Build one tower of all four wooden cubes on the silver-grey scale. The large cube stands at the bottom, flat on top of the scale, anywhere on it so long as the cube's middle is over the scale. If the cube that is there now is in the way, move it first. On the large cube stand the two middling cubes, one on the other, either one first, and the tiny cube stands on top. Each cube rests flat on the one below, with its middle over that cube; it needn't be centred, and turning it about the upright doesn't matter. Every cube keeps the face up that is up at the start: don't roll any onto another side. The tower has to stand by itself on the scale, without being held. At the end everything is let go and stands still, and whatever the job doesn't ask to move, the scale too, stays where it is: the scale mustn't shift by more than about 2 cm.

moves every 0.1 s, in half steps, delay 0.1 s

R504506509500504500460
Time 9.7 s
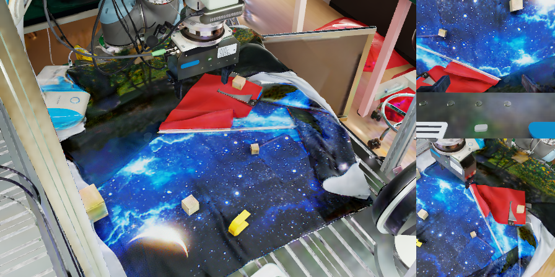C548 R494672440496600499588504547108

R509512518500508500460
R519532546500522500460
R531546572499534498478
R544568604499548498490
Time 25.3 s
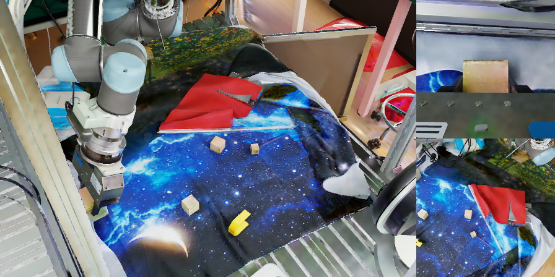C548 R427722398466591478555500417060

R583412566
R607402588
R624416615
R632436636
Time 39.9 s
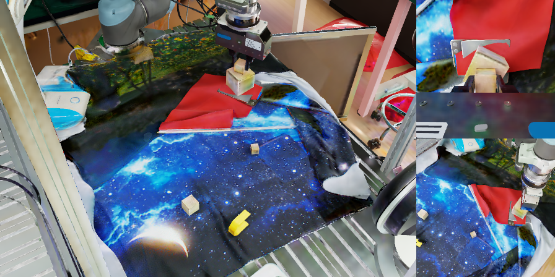C548 R521708504500600500586499449029

R500506500
R500504500
R500504500
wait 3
R500502500501500502527
R500502500501500502527
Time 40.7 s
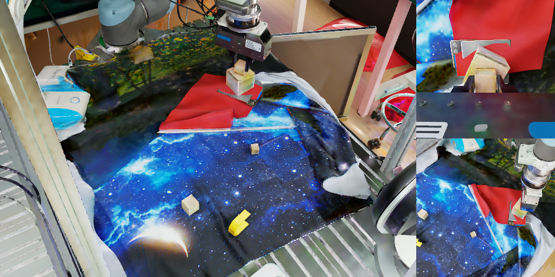C548 R521709504500600500586499449030

R498502501501500502525
R498500501500500500507
hold
hold
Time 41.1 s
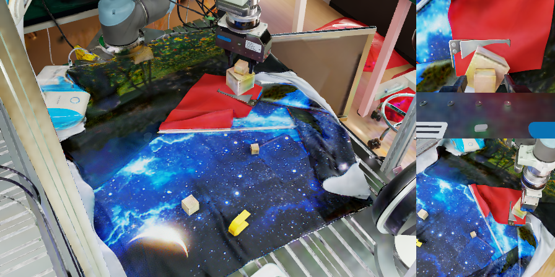C548 R521709504500600500586500449055

hold
R500486500
R500474500
R496444488
R493414478
R478418429500502500500
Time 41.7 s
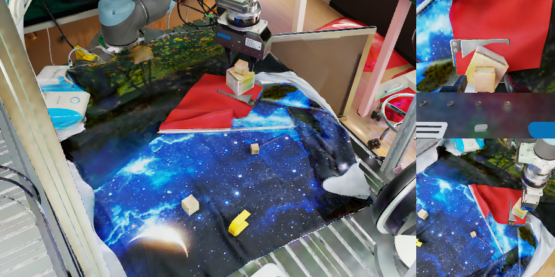C548 R521706504500600500586500449055

R463432386500506500500
R449468346500510500500
R440500321501514502500
R433526308501518502500
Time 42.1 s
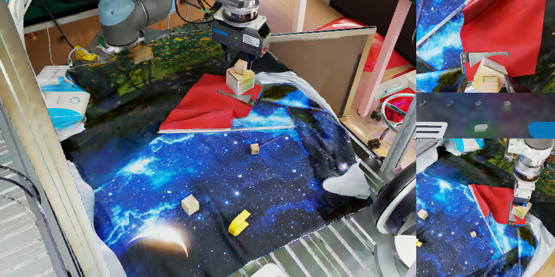C548 R518698492500600500585500448055

R431540302500520500500
R431548298500522500500
R431550298500522500500
R431552298500522500500
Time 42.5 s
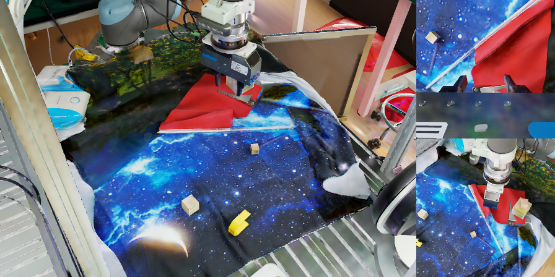C548 R510702469500600500581500441055

R429554296500522500500
R429554296500524500500
R429554296500524500500
R429554296500524500500
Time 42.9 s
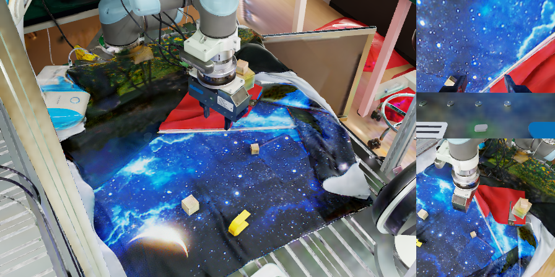C548 R503707448500600500576500435055

R429554296500524500500
R432552307500522500500
R436550316500520500500
R444544340500518500500
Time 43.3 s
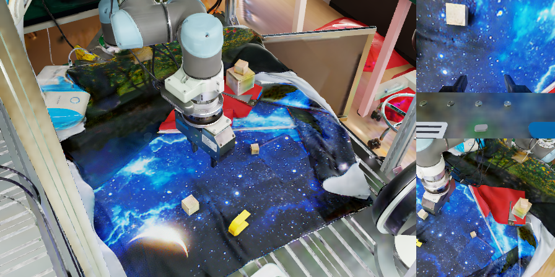C548 R495713424500600500569500428055

R451540362500516500500
R463530398500510500500
R472524429501508502500
R482516456
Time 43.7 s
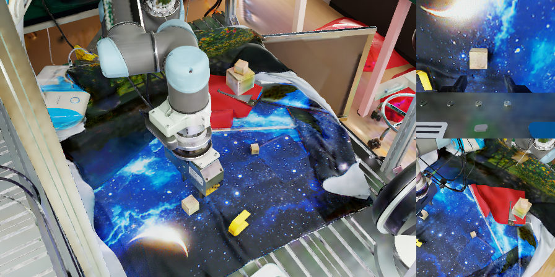C548 R489718404500600500563500423055

R488510474
R492506486
R495504494
R498504497
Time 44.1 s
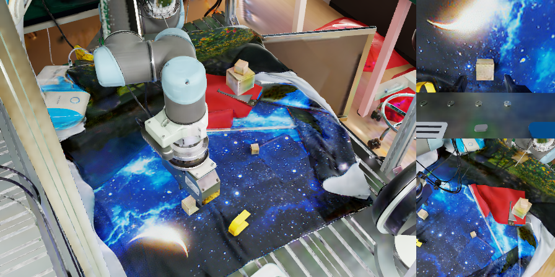C548 R487720400500600500562500422055

hold
hold
hold
hold
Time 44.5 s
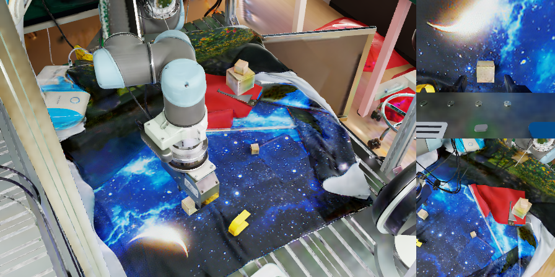C548 R487720400500600501562501422055

hold
R501504502
R501510502
R501524502
R501536502
R501544502
R501548502
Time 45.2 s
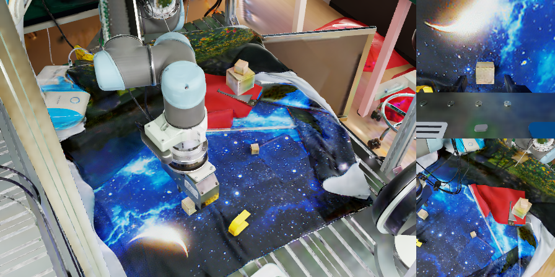C548 R487722400500600500562501422055

R503540500
R502532499
R502520499
R502512499
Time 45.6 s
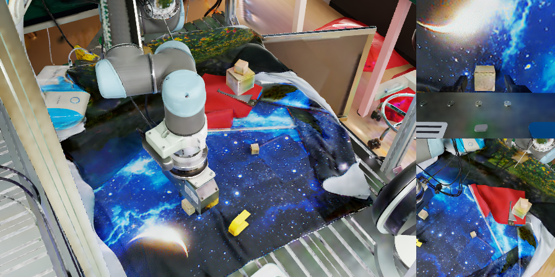C548 R487727400500600500562501422055

R501508502
R501504502
hold
hold
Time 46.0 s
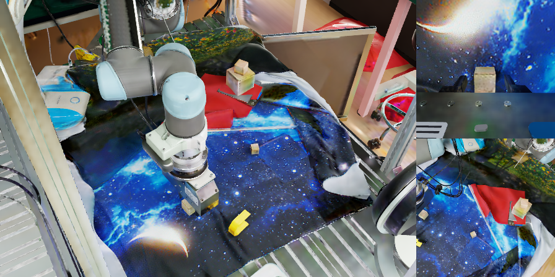C548 R487728400500600500562501422055

hold
hold
R502500499499500498460
R502500499499500498460
R502500499500500500460
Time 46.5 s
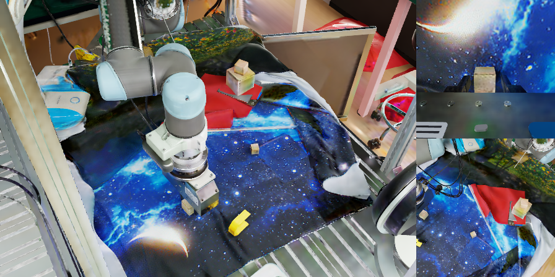C548 R487728400500600500562500422037

R500498500500500500472
R500498500500500500472
R498498501500500500471
R498486501
R498474501
R505444516
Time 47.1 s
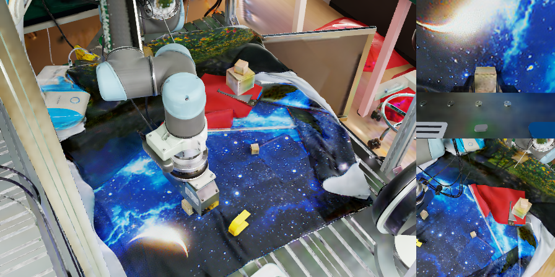C548 R487728400500600500562500422030

R510414527
R526402573
R539400613
R551414651
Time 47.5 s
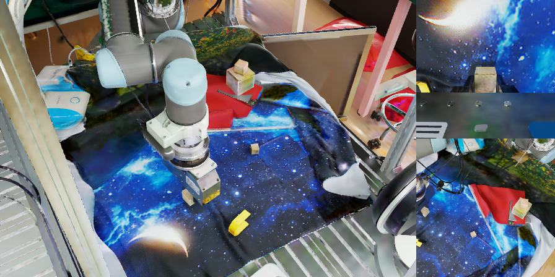C548 R488722402500600501562501422030

R559430678
R562440693
R564448699
R565452703
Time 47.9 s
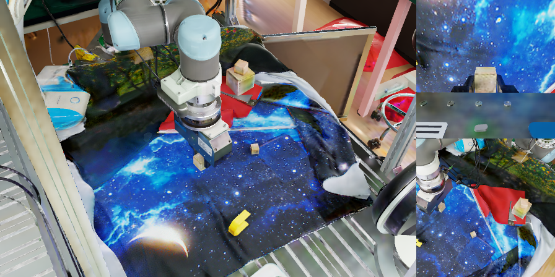C548 R495711423500600500562500422030

R566454705
R566454705
R566454705
R566454705
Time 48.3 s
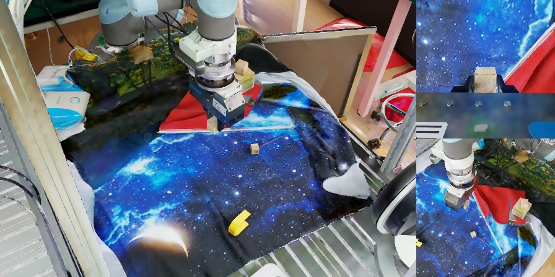C548 R503705448500600500562500422030

R565454703
R565454703
R563454704
R562460695
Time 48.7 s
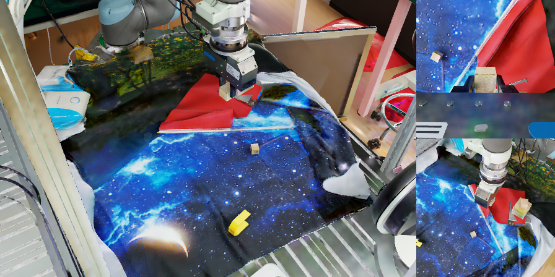C548 R511700472500600500562500422030

R558464686
R550482659
R542498635
R527510594
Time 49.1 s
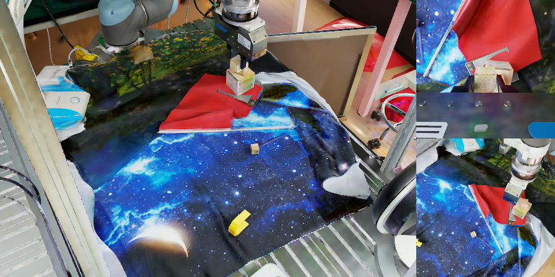C548 R518696492500600500562500422030

R517518560
R509514533
R506510515
R503506508
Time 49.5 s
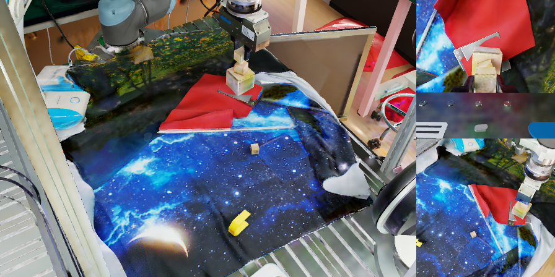C548 R521697503500600500562500422030

R502502503
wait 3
R500504500
R500508500
R500518500
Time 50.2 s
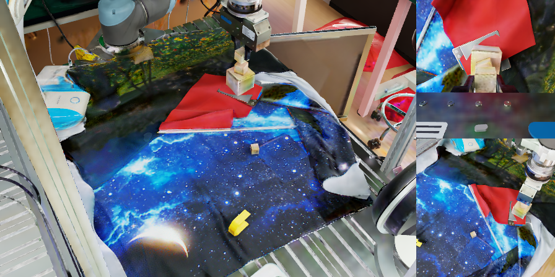C548 R522698504500600500562500422030

R500526500
R499524498
R499522498
R499516498
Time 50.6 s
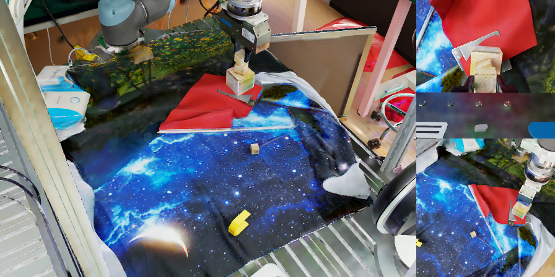C548 R522700504500600500562500422030

R499510498
R499506498
R499504498
hold
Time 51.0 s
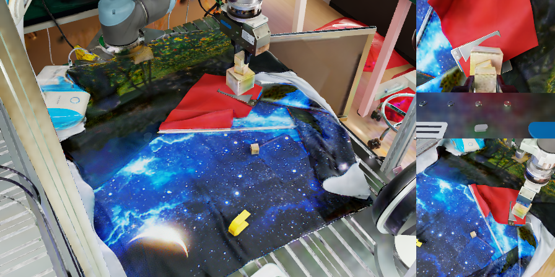C548 R522701504500600500562500422030

hold
R500502500500500500521
R500502500500500500521
R500502500500500500519
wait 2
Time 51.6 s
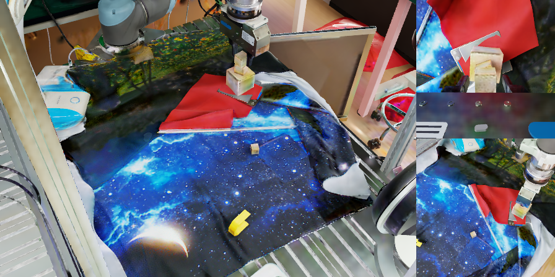C548 R522702504500600500562500422049

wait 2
R500486500
R500474500
R501440494500496500500
R502408489500494500500
R506420444500480500500
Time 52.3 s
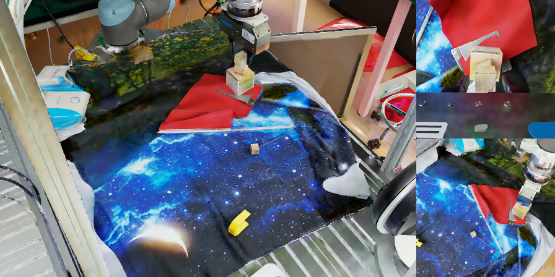C548 R522699504500600500563500422049

R511440400500466500500
R515494365500446500500
R517542341500432500500
R519578330500420500500
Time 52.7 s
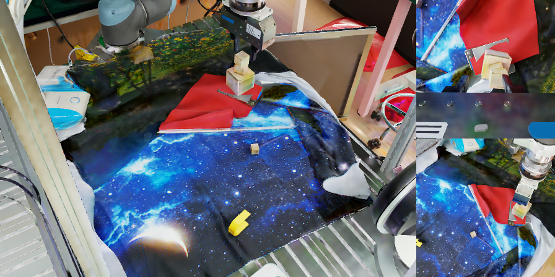C548 R523692497500600500570500428049

R520600324500414500500
R520612321500410500500
R520616321500410500500
R519614330500410500500
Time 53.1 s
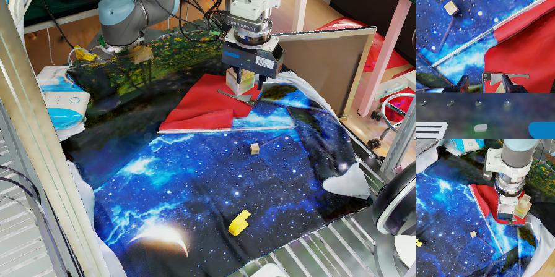C548 R525703474500600501591500459049

R517608338500410500500
R514594361500420500500
R513582379500428500500
R510562408500448500500
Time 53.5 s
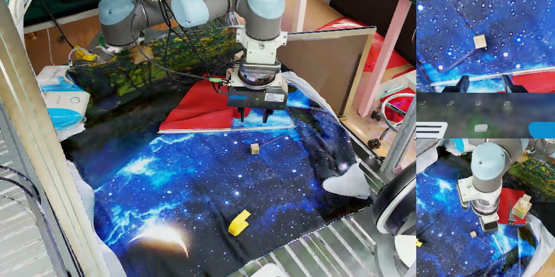C548 R528716455500600501600500495049

R507544435500466500500
R505526459500480500500
R502514476500490500500
R502506486
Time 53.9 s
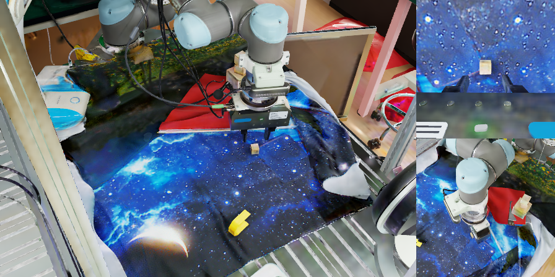C548 R529722446500600501599500512049

R501502492
R501502494
hold
hold
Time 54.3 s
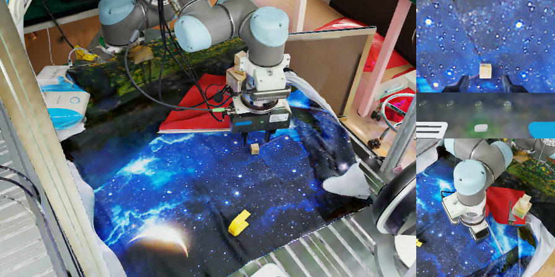C548 R529723445500600501599500514049

hold
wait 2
R498504501500500500495
R498508501500500500495
R498522501
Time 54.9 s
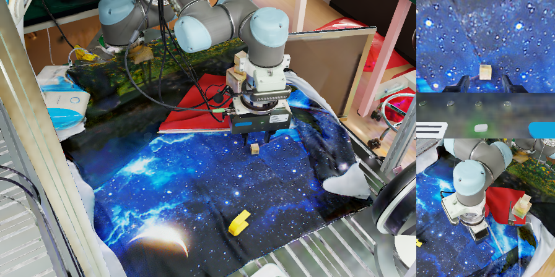C548 R529723445500600501599500514048

R500536503
R500542503
R500544503
R500536503
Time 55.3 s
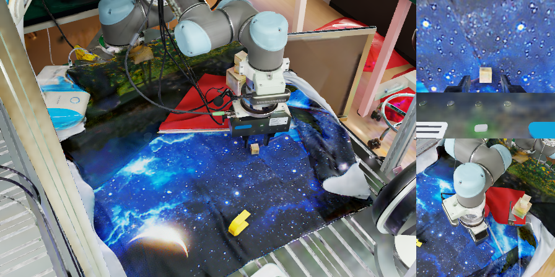C548 R529725444500600501599500514045

R498528504
R498520504
R498512504
R500508503
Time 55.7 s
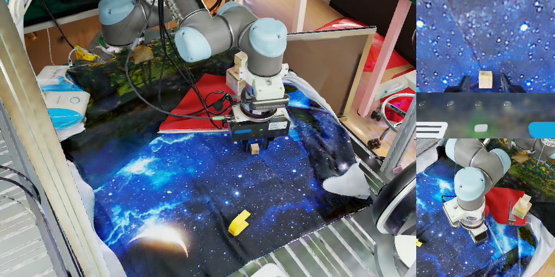C548 R529729444500600501599500514045

R500506503
R500504503
R500504503
hold
